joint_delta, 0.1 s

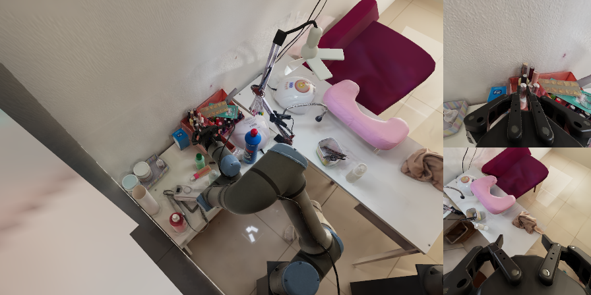R joints -73 -55 -113 -76 82 15, 379 -365 417, 46 0 -89, -1 -100 0, 87. L joints -43 -129 -115 44 77 4, 633 690 154, 79 50 -34, 54 -84 0, 15. Camera -54 558 1281, 46 2 -89, 2 -100 -1

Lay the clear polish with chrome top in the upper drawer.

R500500500500500500501 L501513500483500500485
